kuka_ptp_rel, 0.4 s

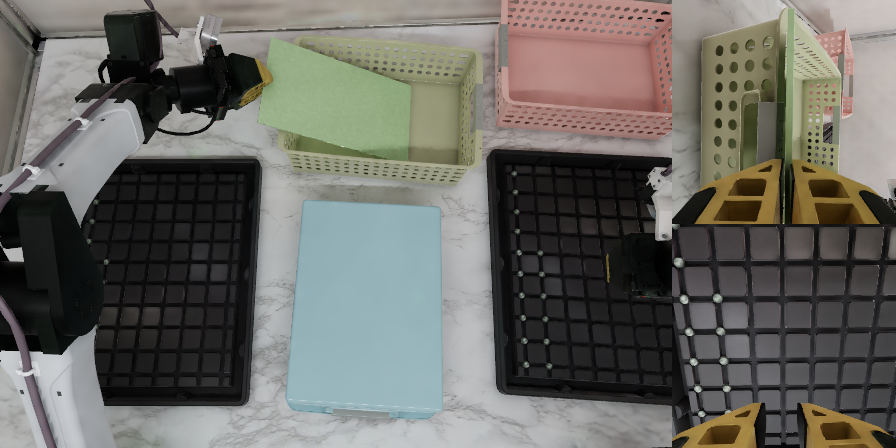R joints -3 79 63 -64 0 -1, 263 -322 130, 16 -1 -99, -6 -100 0, 18. L joints -2 139 106 -10 57 -41, 573 133 104, 35 -86 -36, -4 -40 91, 3. Camera 145 32 694, 32 0 -95, -3 -100 -1

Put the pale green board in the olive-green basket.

R: GRIP(18.0)
L: PTP_REL {A1 -0.03, A2 0.14, A3 0.35, A4 -0.43, A5 -0.13, A6 0.06}
L: GRIP(24.4)
